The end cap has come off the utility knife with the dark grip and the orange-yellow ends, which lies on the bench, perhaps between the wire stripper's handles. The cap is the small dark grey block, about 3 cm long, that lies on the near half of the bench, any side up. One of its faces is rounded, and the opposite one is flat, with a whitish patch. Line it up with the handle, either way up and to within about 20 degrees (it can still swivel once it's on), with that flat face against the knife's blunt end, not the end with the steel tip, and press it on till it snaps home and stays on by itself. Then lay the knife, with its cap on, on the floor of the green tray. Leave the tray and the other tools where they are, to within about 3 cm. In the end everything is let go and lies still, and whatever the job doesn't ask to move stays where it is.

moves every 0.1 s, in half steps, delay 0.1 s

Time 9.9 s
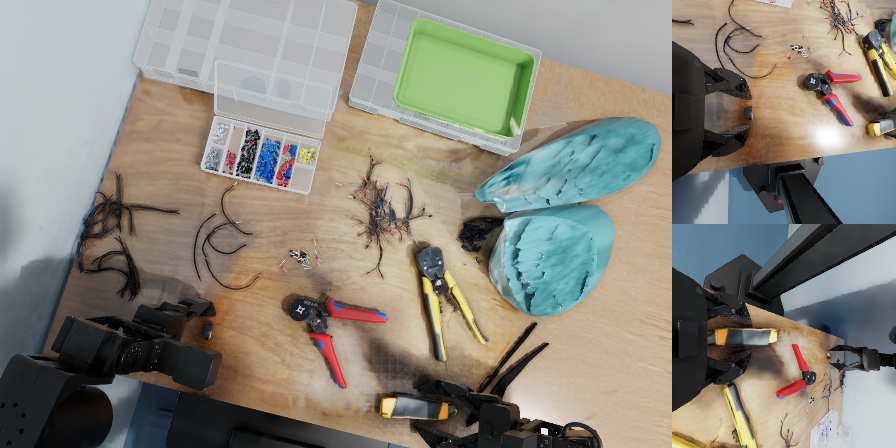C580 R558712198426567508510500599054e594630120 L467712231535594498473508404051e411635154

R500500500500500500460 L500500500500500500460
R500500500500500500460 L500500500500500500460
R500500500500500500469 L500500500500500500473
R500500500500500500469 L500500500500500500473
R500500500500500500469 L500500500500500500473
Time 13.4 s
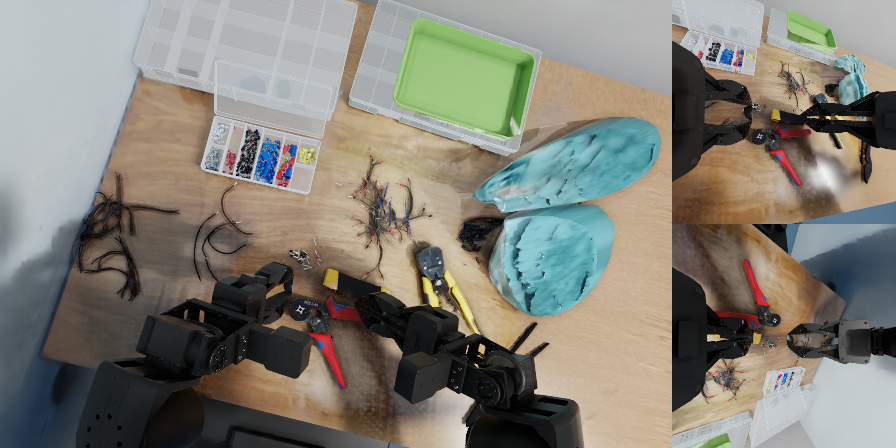C580 R528692245439571535511464593000e580645137 L502694251546584527487537408028e421645165

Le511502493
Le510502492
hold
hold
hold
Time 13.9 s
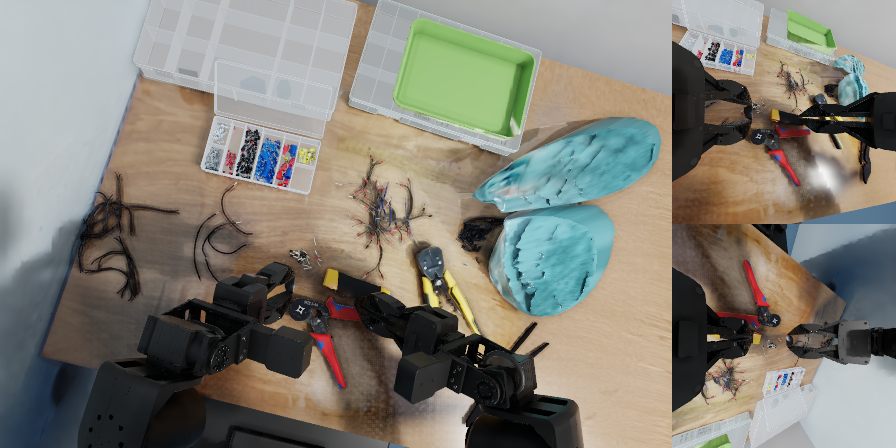C580 R528693244439571535511464593000e580645138 L502694251547584527488536408028e422645165

R503512507487508506540
R505522515474514512540
R506522520473516514540
R506516520479514511532
R505514515483510509521e506504529
R504506509490506505512e516500519
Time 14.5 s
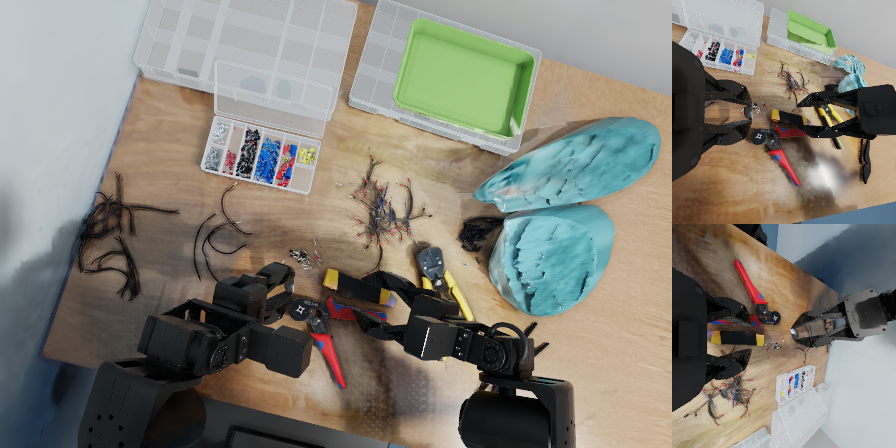C580 R529698248435571527525487596053e577648144 L502694251547584527488536408028e423645165

R505506508492504502500
R503508507491506504500
R502508508490506505500
R503508507490506505500e510500518
R504508509490506505500e515498518
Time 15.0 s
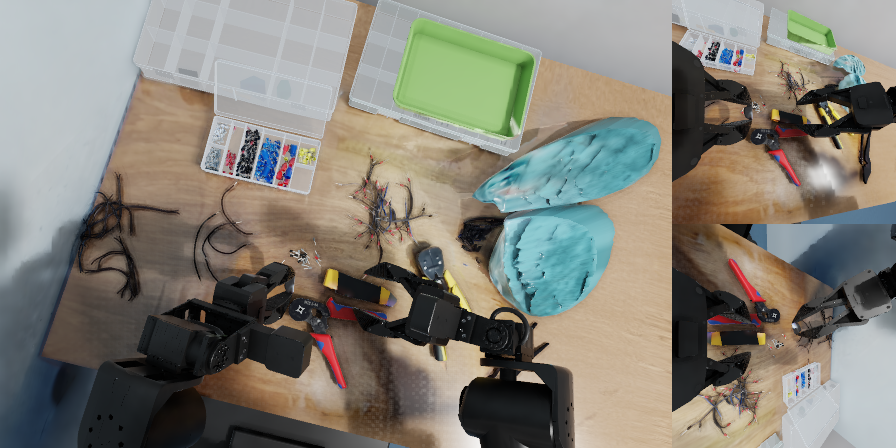C580 R530700249434571524531496595057e578648148 L502694251547584527488536408028e423645165

R504508505492504502500
R502504504
hold
hold
hold
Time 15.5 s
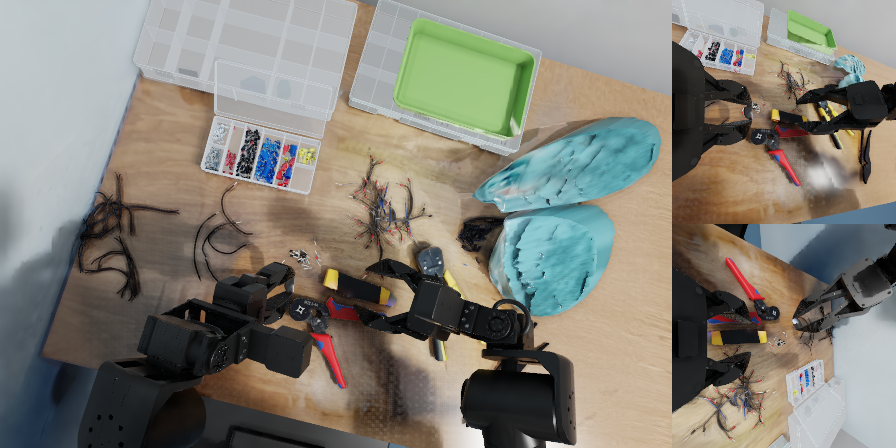C580 R531701250433571523532500595057e579648151 L502694251547584527488536408028e423645165

hold
R494520499500496500488
R487534499500494500488
R489534498499494502491
R493526500499498502492
R501524503500500500495
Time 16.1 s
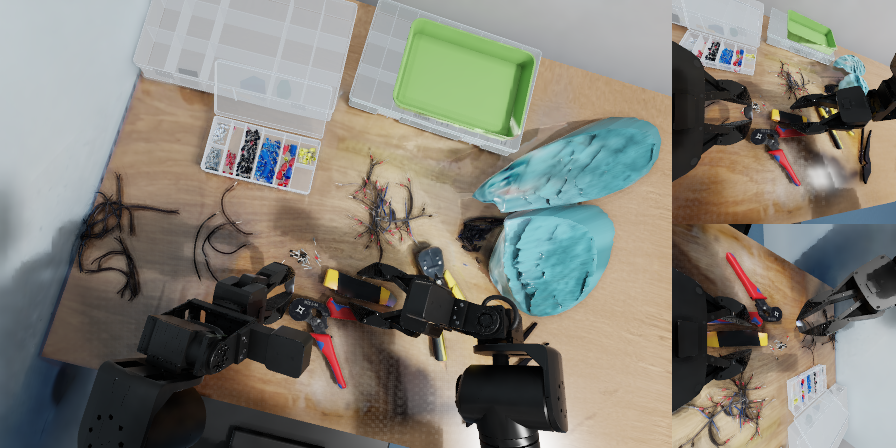C580 R529707250432571520529500596046e579648152 L502694251547584527488536408028e423645165

R500522500e516496505
R502512501e519494504
R505510499
R502512501
R503510499
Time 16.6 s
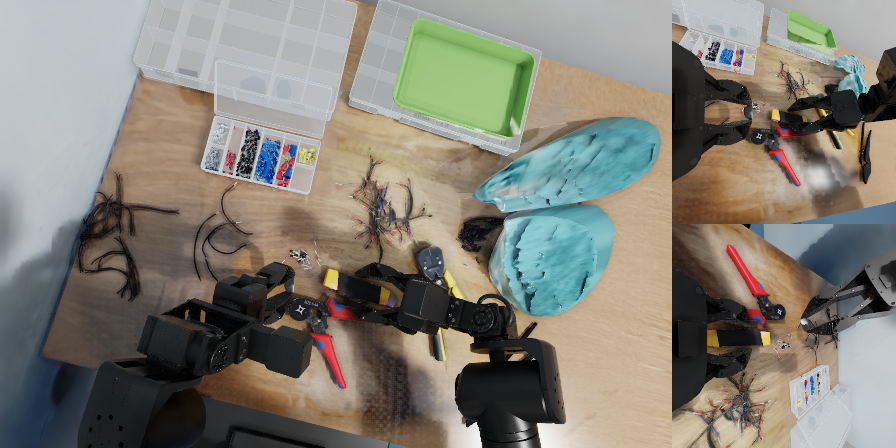C580 R528710251432570521529500596042e581648153 L502694251547584527488536408028e423645165

R503512499
R503514502
R503512499
R503512499
R503514499
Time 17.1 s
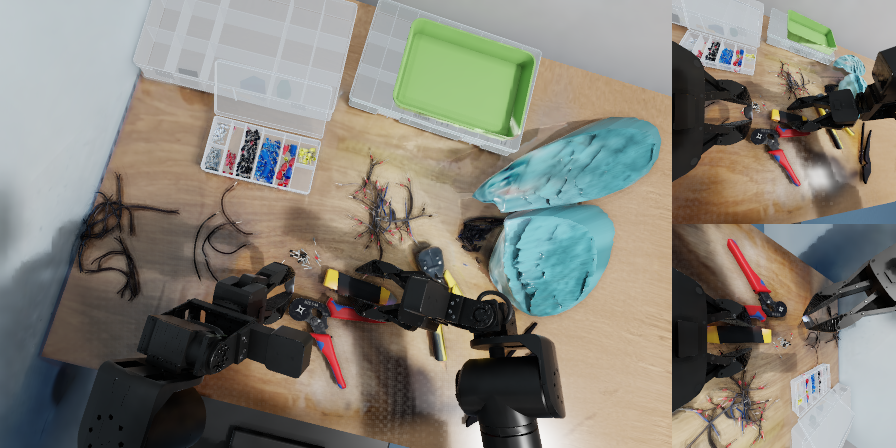C580 R529711252432570521529499596042e581648154 L502694251547584527488536408028e423645165

R501512498e511496504
R502510497e511496502
R503506495
R503506495
R503506495
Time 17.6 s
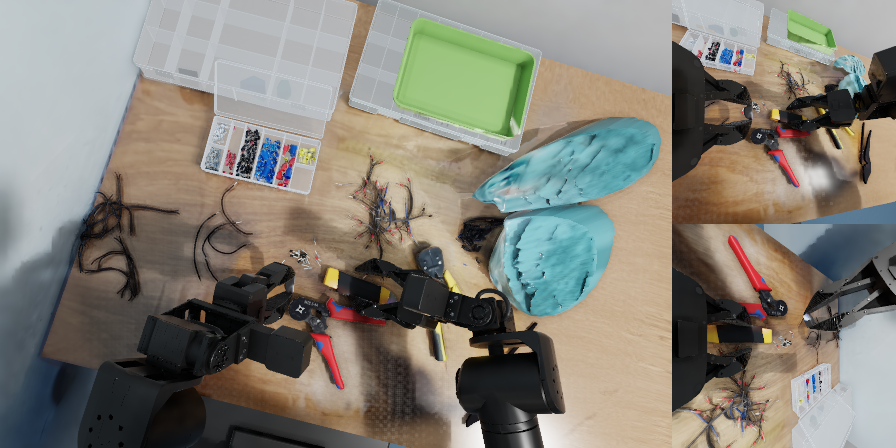C580 R529712252432570521529500596042e582648155 L502694251547584527488536408028e423645165

R503506495
R503506495
R503506495
R502504497
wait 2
R500502496500500500460
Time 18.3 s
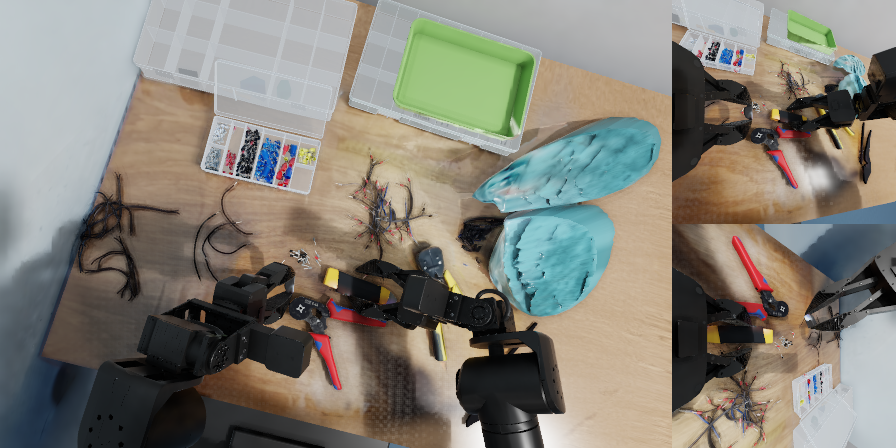C580 R529712252432571520529500596042e582648155 L502694251547584527488536408028e423645165

R498502492500500500460
R498498496500500500468
R499498497500500500469
R498498499500500500469
R498498499500500500469
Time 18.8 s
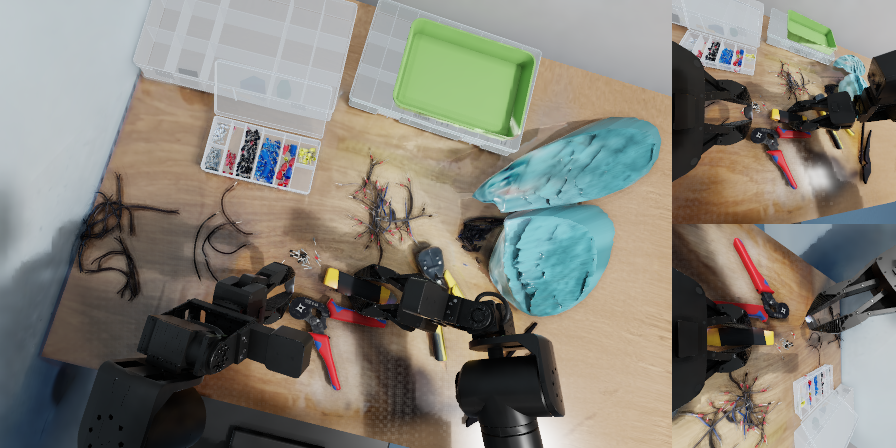C580 R529713251432571520529500596032e582648154 L502694251547584527488536408028e423645165

hold
hold
R499476502504496498490
R498454503508494495490
R491442506517490491490
R486444503521486489490
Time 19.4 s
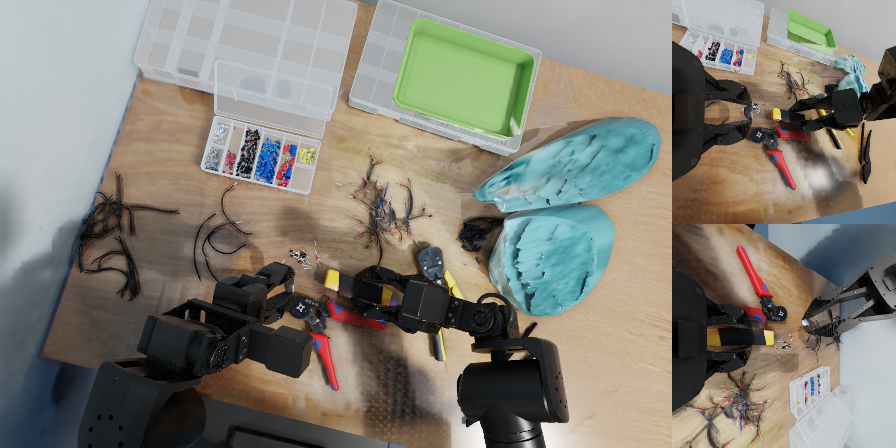C580 R529707250435573521525495597032e584647153 L502694251547584527488536408028e423645165

R479448497523482488490
R474450496526482488490
R472458497524482487490
R472462497522484487490
R474468501517488491490
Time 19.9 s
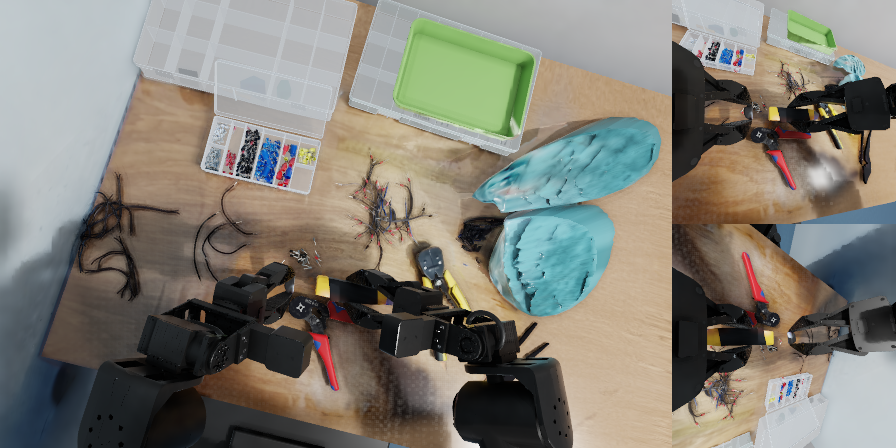C580 R524697249440576525508474596032e587645150 L502694251547584527488536408028e423645165

R475474503512492496490
R484484507507496500490
R495486509
R499490509
R499492509
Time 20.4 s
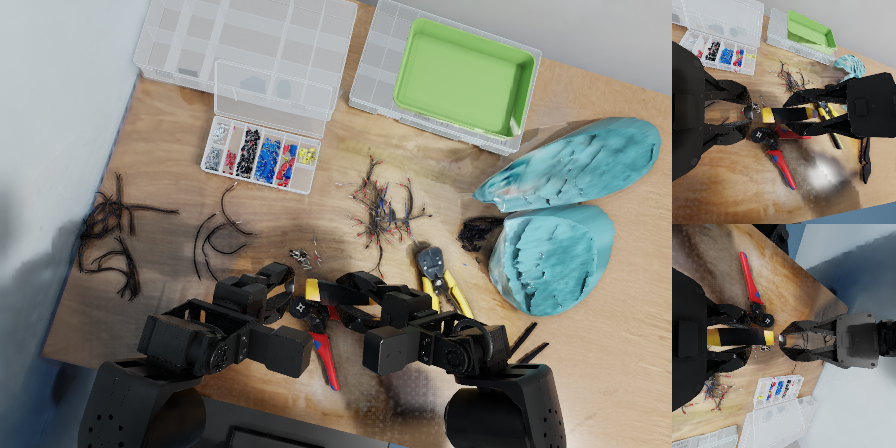C580 R521695248441576526504470595032e587645150 L502694251547584527488536408028e423645165

R499492509
R499492509
R499494506
R500494504
R499496502
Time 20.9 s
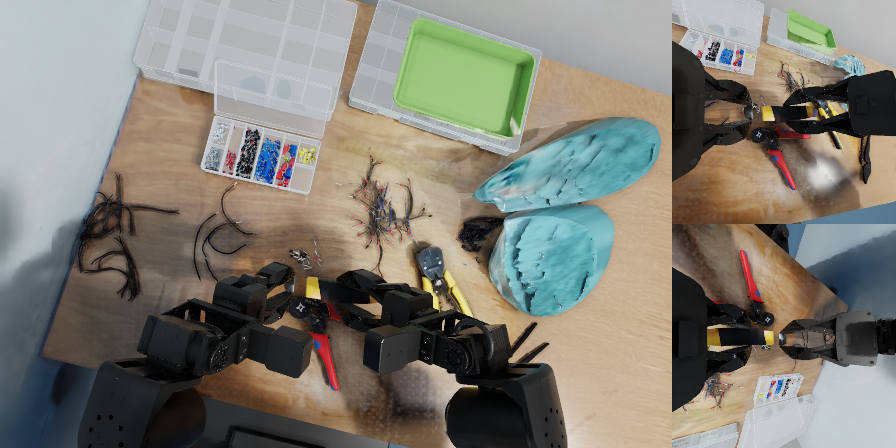C580 R521694249441576527504469595032e587645150 L502694251547584527488536408028e423645165

hold
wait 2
R495500501
R489498503
R489500503
R488500500 Le485498514
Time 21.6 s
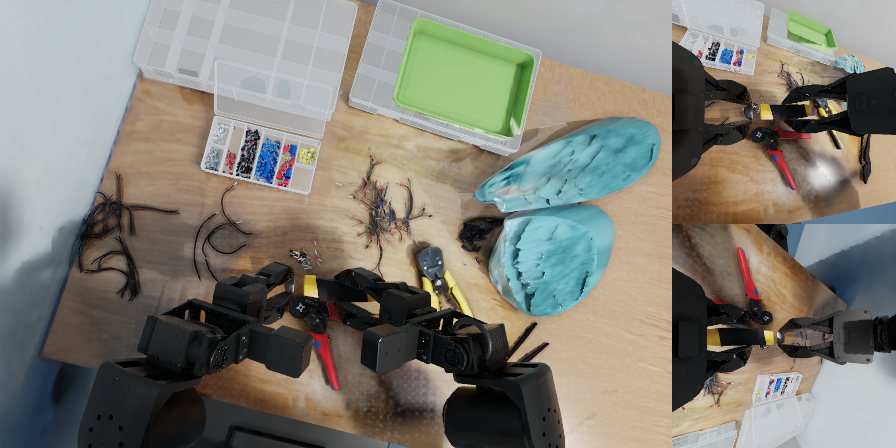C580 R519693250440575528504469595032e586646150 L502694251547584527488536408028e422645165

R488502500 Le483498516
R489500498 L502496501
R492500498 L504496498
R494500499 L504498498
R497500498 L504500498
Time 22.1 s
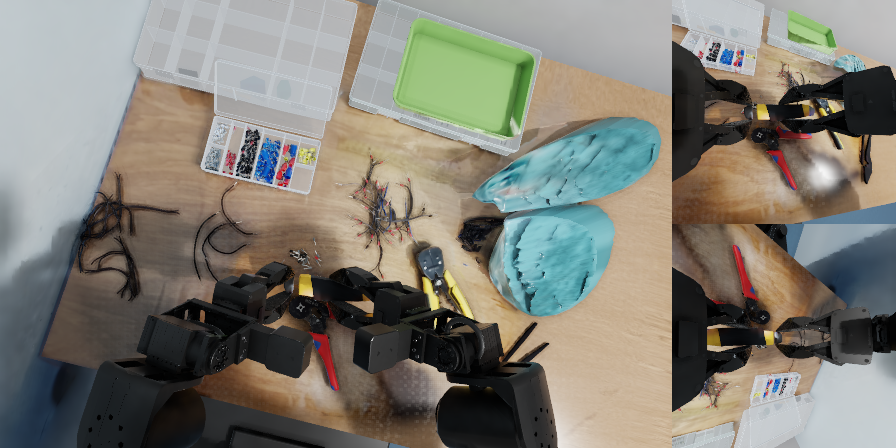C580 R517693250441576528505469595032e585646151 L502694251546584527488537408028e421645166

R497500498 L504500498
R497500498 L504500498
R497500498 L504500498
R497500498 L504500498
R497500498
R497500498
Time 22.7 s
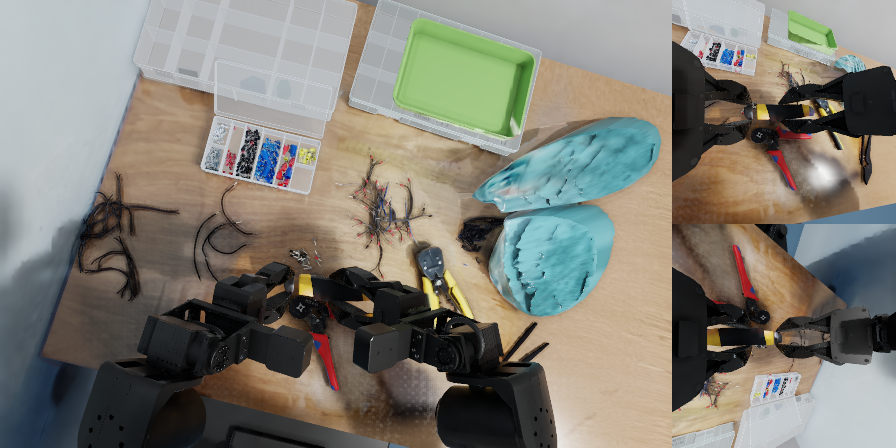C580 R518694250441576528505469595032e585646151 L502694251546584527488536408028e421645166

R497500498
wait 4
R497498498 L503498499
R495498497 L504498498
R492498498 L505496499
R490496497 L505496499
R490496497 L508494498
R489496496 L509494496e493500512
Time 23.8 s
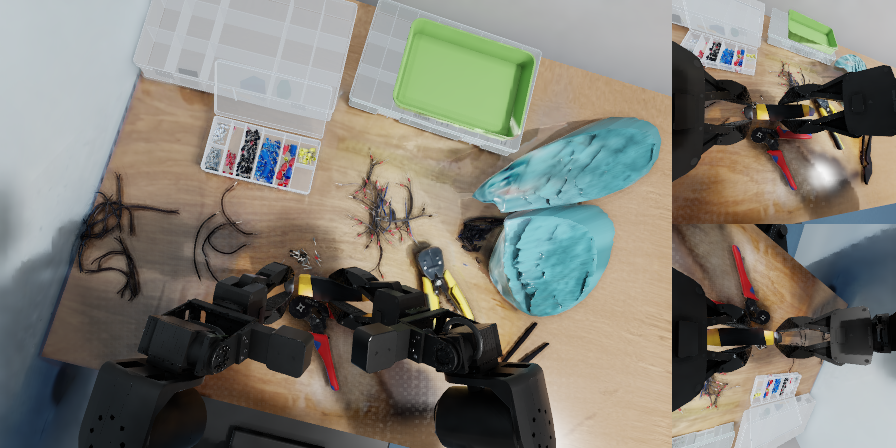C580 R517694250441576528505469595032e585646151 L502694251546585527488536408028e421645167

R487494494 L512494496e492500514
R485494493 L514494497
R484494492 L515492495
R480494490 L515492495
R478494489 L516492493
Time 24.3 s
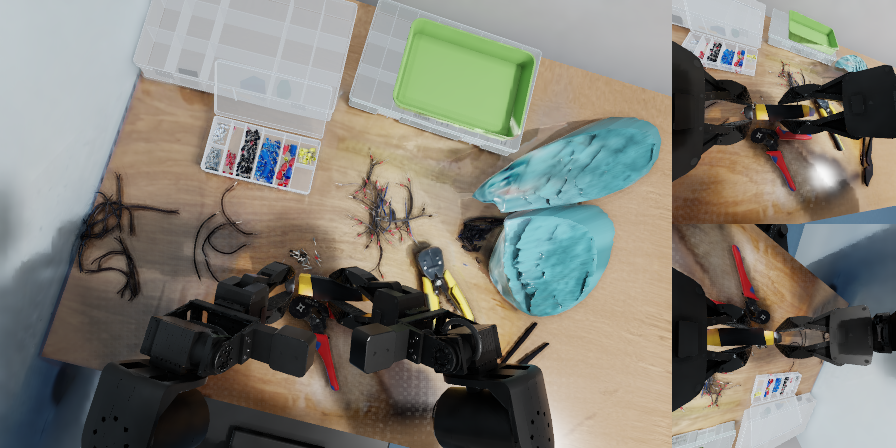C580 R517693250442576528505469595032e585646151 L502694251545585528488536408028e420645169

R477494491 L518492494
R480494490 L515492495
R482494491 L516492493
R482494491 L516492493
R482494491 L516492493
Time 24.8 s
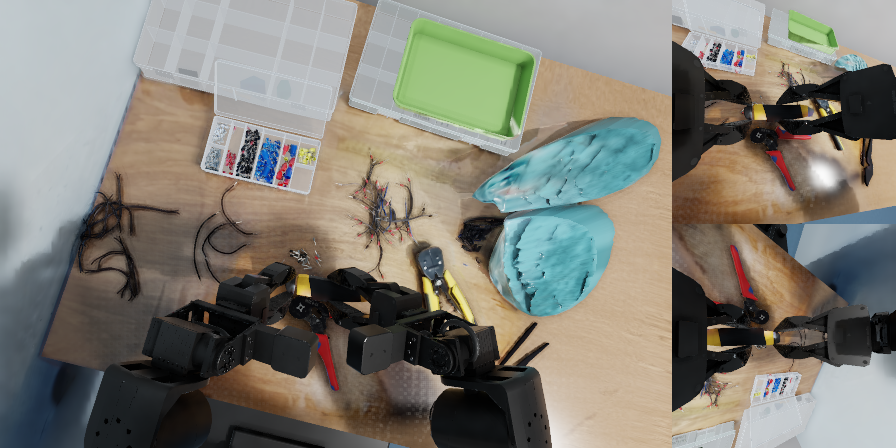C580 R517693249442577528505469595032e584647151 L502694251545585528488536408028e420646169

R482494491 L515492495
R482494491 L515492495e499500506
R482494491 L515492495
R482494491 L515492495
R482494491 L515492495
R482494491 L515492495
R482494491 L515492495
R482494491 L515492495
R482494491 L515492495
R485496493 L512494496
R490498494 L508496495
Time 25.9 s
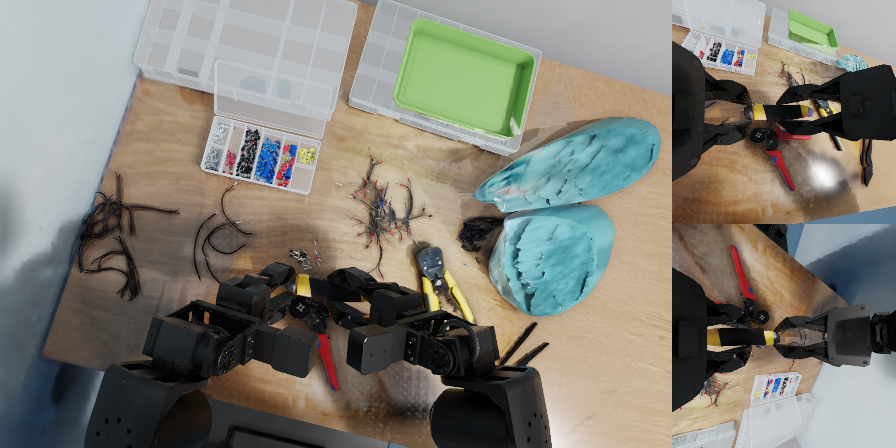C580 R517693250442577529505469595032e584647151 L503694251545585528489536407028e419645169

R493500496 L504498498
R493498496 L504496498
R499498497 L503498499
R503500499 L499498502
L497500501
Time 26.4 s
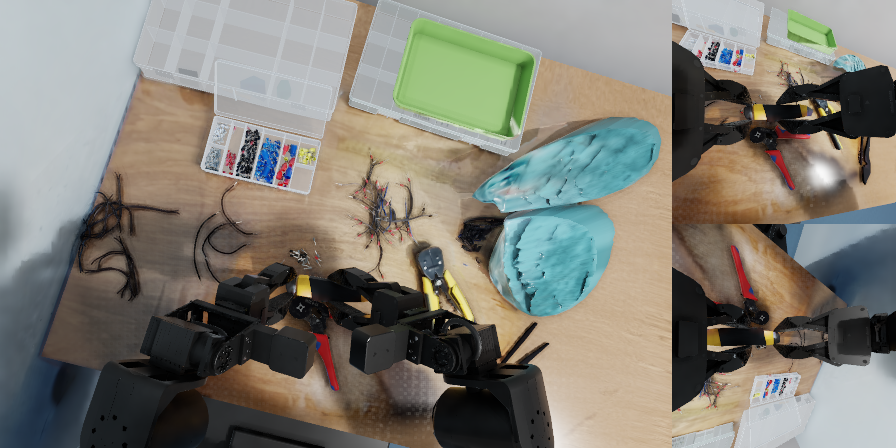C580 R517693249441576528505469595032e585646151 L503694251546584527488536407028e419645169

hold
hold
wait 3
L499500502500498500527
L499500502500498500527
R504498500 L500500500500498500524
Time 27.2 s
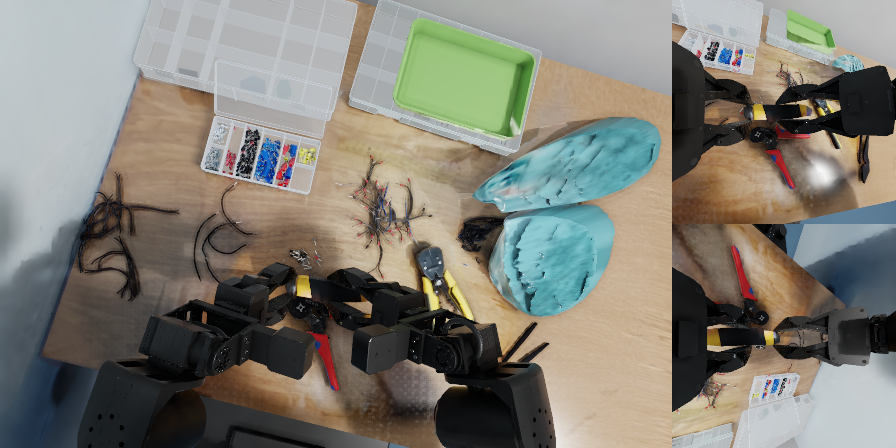C580 R516693249440575527504469595032e585646151 L503694251547584527488536408043e418645169

R512498503 L500502500500498500510
R530488509501510498490 L500500504
R546480513500518500490 L498498508502500501500
R555478529502522501490 L495494516506500501500
R559478542502524501490 L491492523509498501500
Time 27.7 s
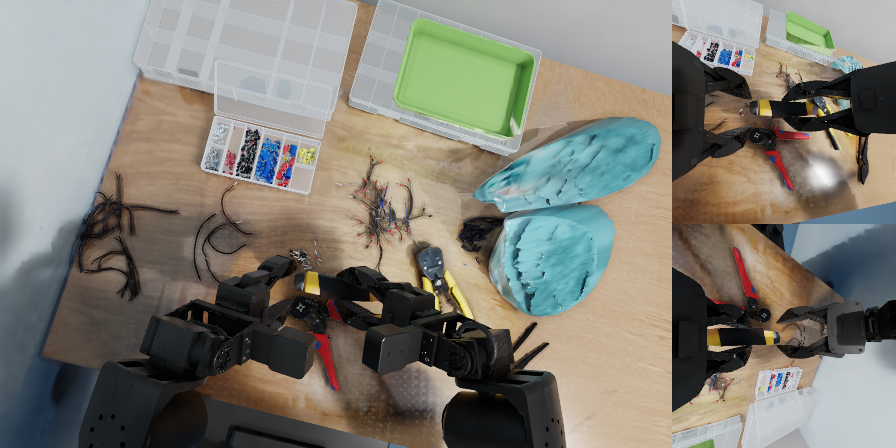C580 R523689252442575533513469594032e585646150 L503693252547584528488538408053e418645169

R548484536502520501490 L490494520507498500500
R540486543502518501490 L491494518506498501500
R544492555502522501490 L490494520506498501500
R549490567502524501490 L491492523507498500500
R534494541502514501490 L491496515
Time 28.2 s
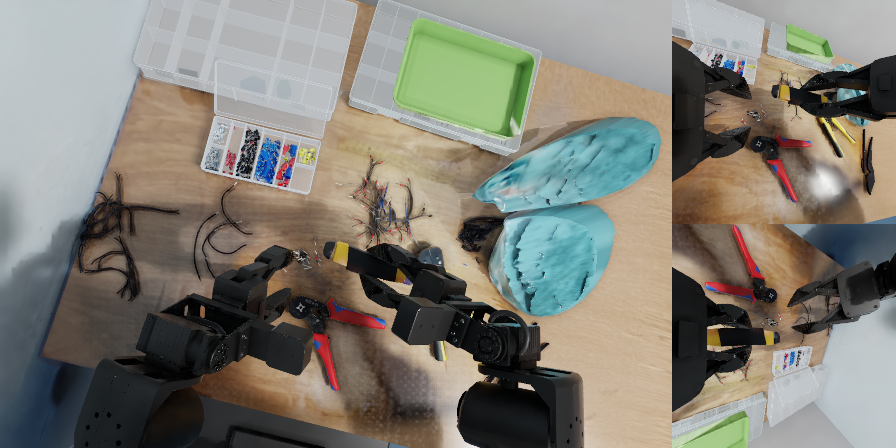C580 R533686263448573543530469590032e584647152 L502691257547581534490543411053e418645170

R532492543502514501490 L493500508
R541494553502522501490 L496500502
R550488568502526501490
R532492540502514501490
R534492541502514501490 L496502502
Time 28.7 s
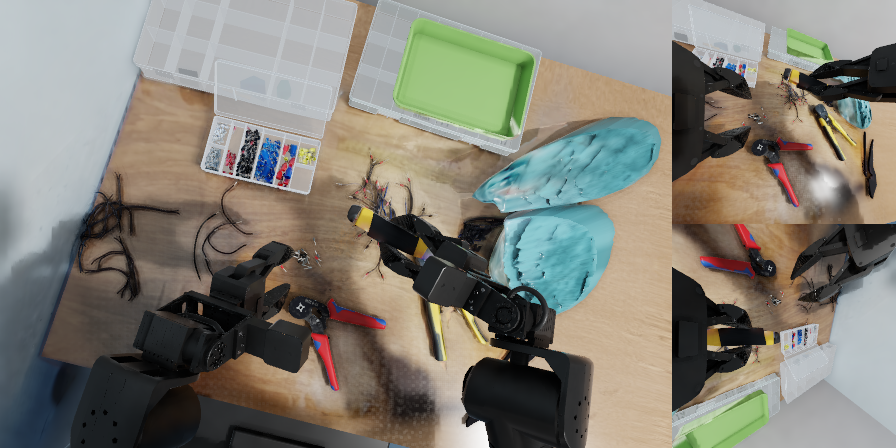C580 R541684275453572551543468584032e581648158 L502691257547581535490544411053e417645170

R541494553502520501490
R550488565502524501490e503498542
R532490540502516501490e514494527
R532492540503514499490
R540494550500520500490
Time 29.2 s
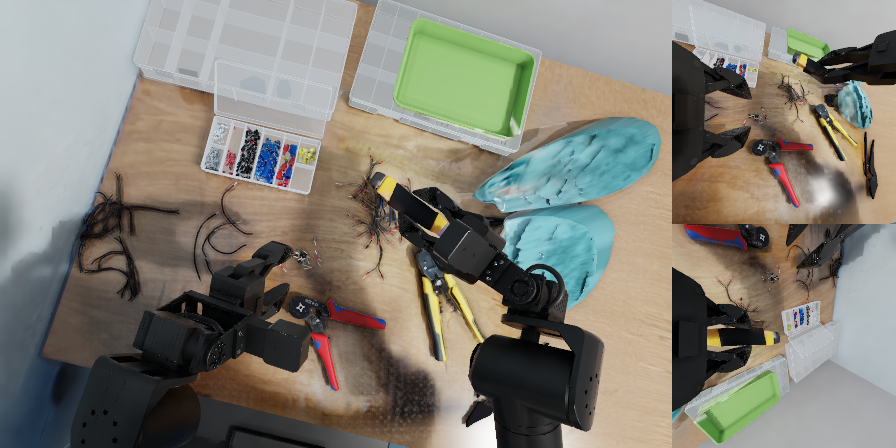C580 R548682285460570558555468577032e581648165 L501691257547581535490544411053e417645170

R550488565502524501490
R532490543502514501490
R535492540502516501490e510492530
R543494552501520503490e511490537
R552490562502522501490
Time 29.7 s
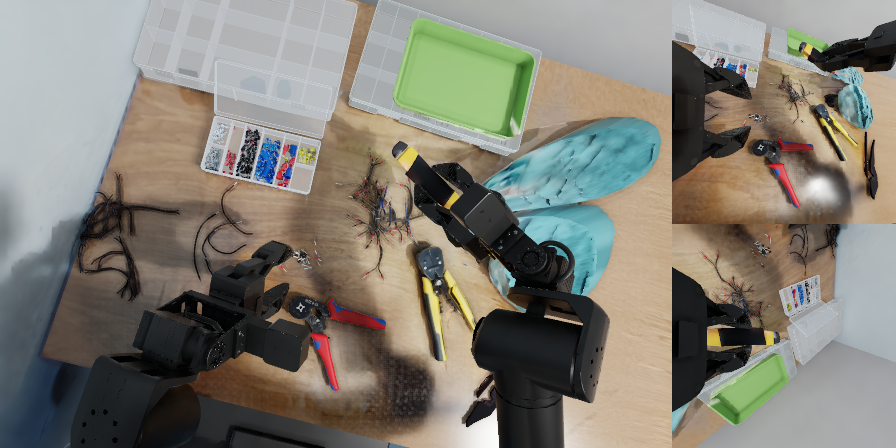C580 R557680298468569565568469567032e580647173 L501691258547581535490544411053e417645170

R533492539502514501490
R533496539502514501490
R547502550500520500490e508486537
R555502559502522501490e511482544
R556504557503518499490
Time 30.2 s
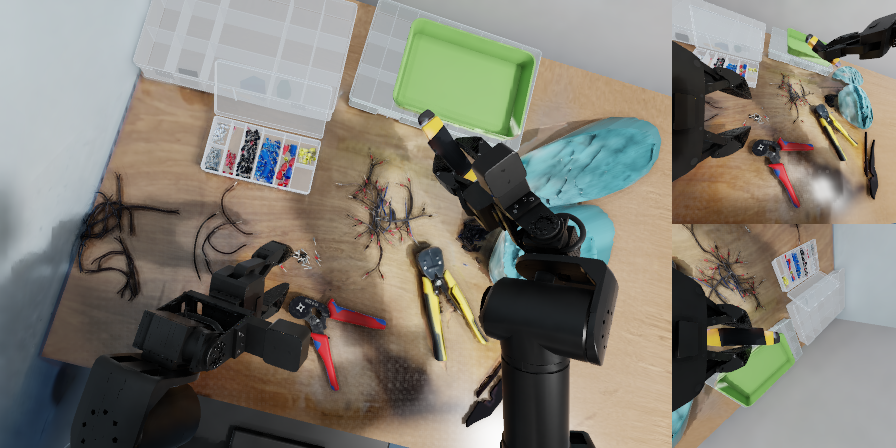C580 R566680310477568570577469555032e579645182 L501691258547581535490544411053e417645170

R559512554500520500490
R556512555501520503490
R536504533502512501490e512484526
R539506533500512500490e518482527
R550512544500516500490
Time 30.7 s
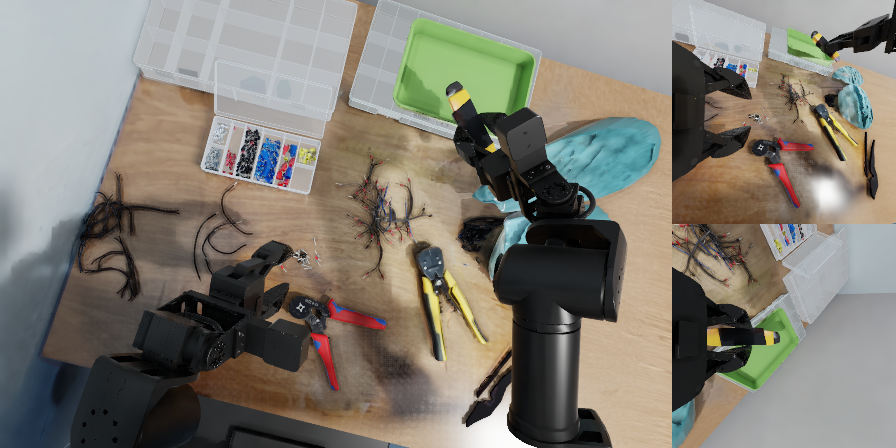C580 R576683321485567573584470545032e579641191 L501691258547581535490544411053e417645170

R553510551502518501490
R536506533500512500490
R531504526500510500490e513480524
R530504528500510500490e518478525
R535506523498510499490
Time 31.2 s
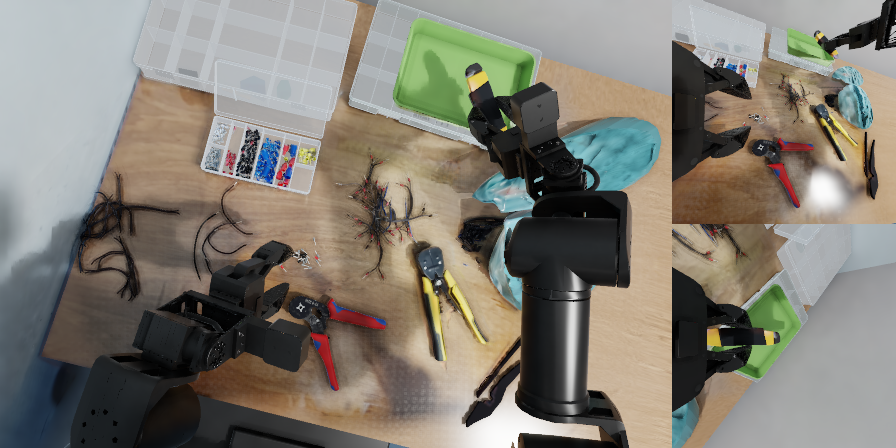C580 R584685330492566574589471535032e580637198 L501691258547581535490544411053e417645170

R528504519500508500490
R520504517502506501490
R518502513
R517502510500506500490e516484512
R515500509e519484511
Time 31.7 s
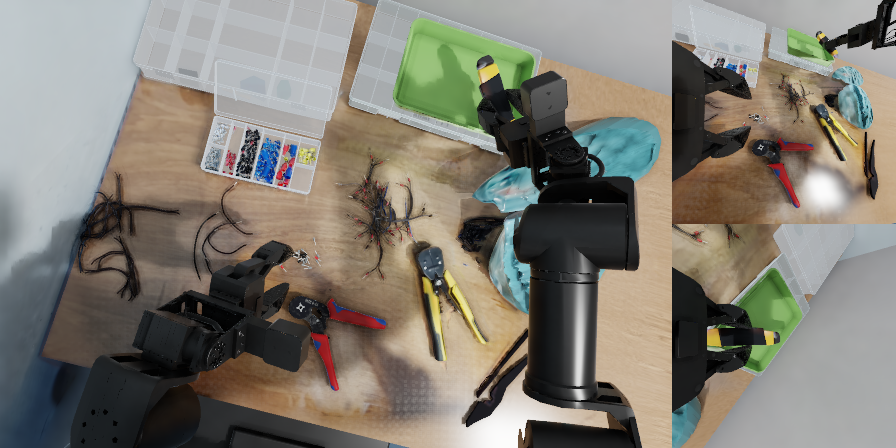C580 R588686334495566575591472530032e581634202 L501691258547581535490544411053e417645170

R519502507
R518502509499504497490
R518502509
R509500505
R508498502
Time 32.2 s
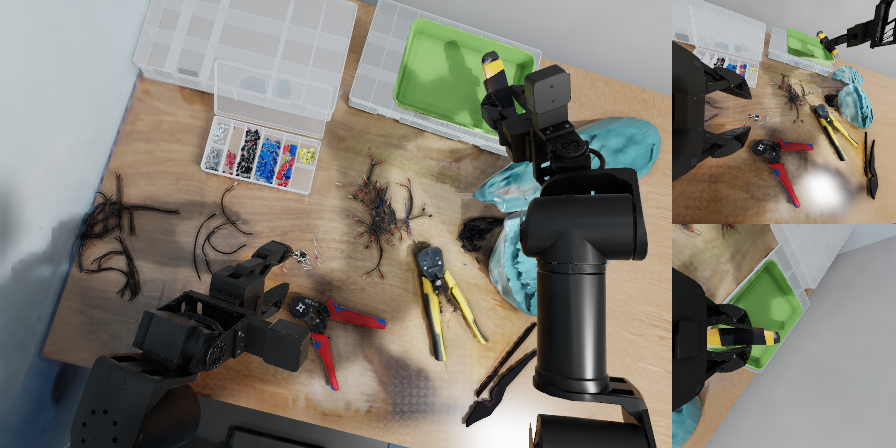C580 R590687336497566575591471529032e583631204 L501691258547581535490544411053e417645170

R506498501
R506498501
R504500500
R505500499
R504500500
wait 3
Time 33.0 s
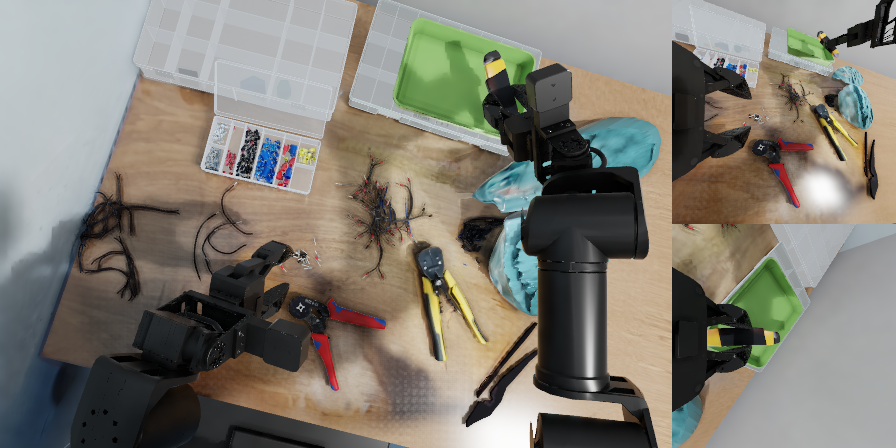C580 R591686336498566575591471529032e582630206 L501691258547581535490544411053e417645170

hold
R501514514499498497490
R502528527497494493490
R501524517496496495490
R502522513497496498490
R501526514498496496490e501472526
R501526510
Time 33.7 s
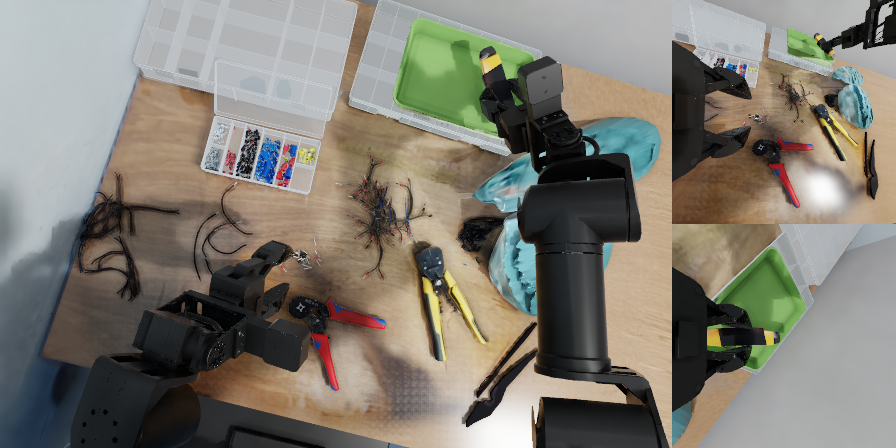C580 R591693341497567574589469532032e581626211 L501691258547581535490544411053e417645170

R505520508
R502518504
R497518501
R499516502
R499510502
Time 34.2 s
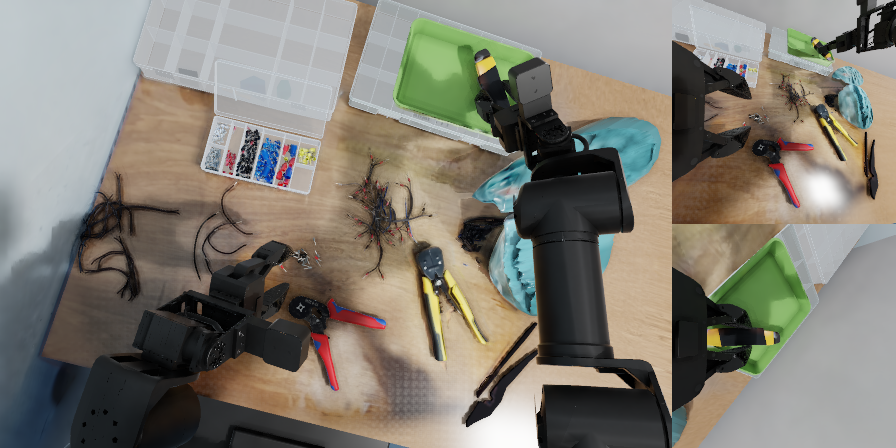C580 R591697343498568574589467533032e580622215 L501691258547581535490544411053e417645170

R500508500
R500508500e506488509
R500514500e504486509
R505512499
R504508498
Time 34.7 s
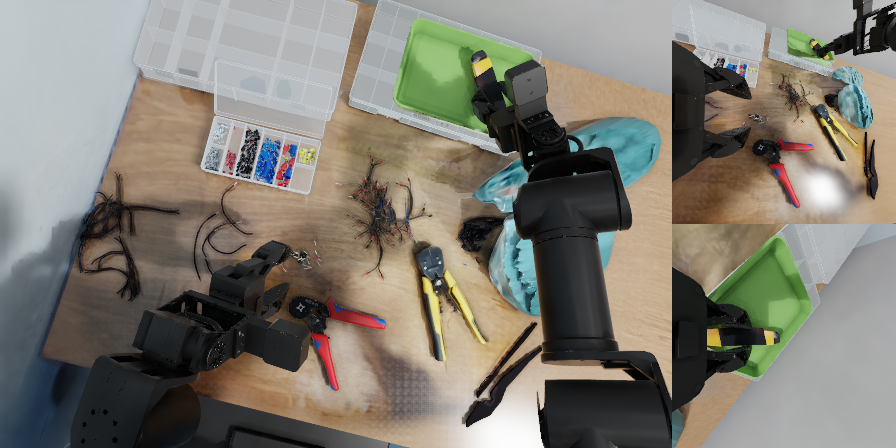C580 R592699343498568574589467533032e579620217 L501691258547581535490544411053e417645170

hold
hold
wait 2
R500500500500498500515
R500500500500498500515
R501500498500500500513
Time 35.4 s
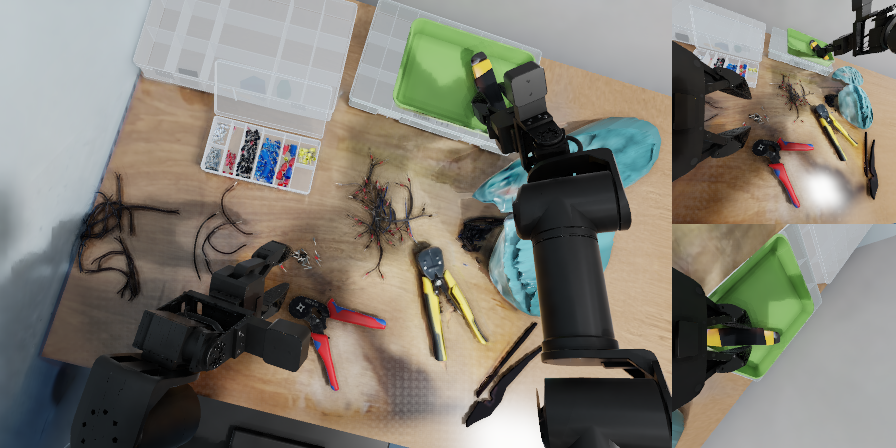C580 R591699343497567574588467533040e579620217 L501691258547581535490544411053e417645170

R502502497500500500506
R502504497
R504504498
hold
hold
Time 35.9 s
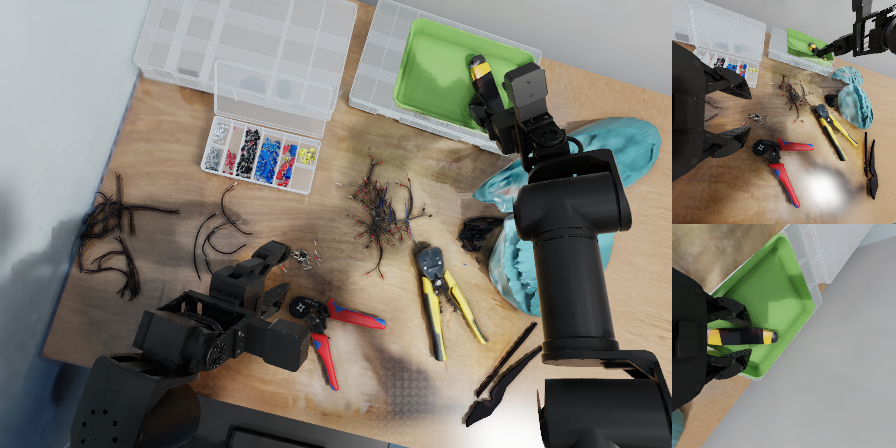C580 R592699343497568574588467533045e580621216 L501691258547581535490544411053e417645170

R499478497
R500460493
R502444480
R501442468
R503434453
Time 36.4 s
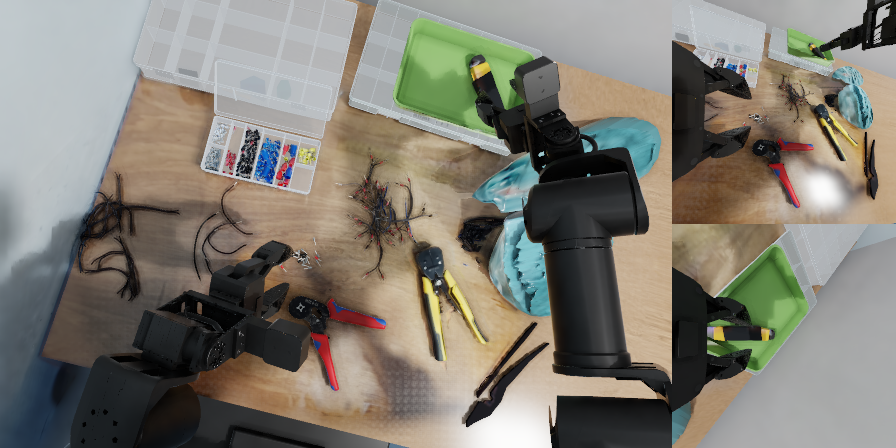C580 R592689339497568573589468533045e586624209 L501691258547581535490544411053e417645170

R502428443
R501454463
R499486490
R498506496
R499504497
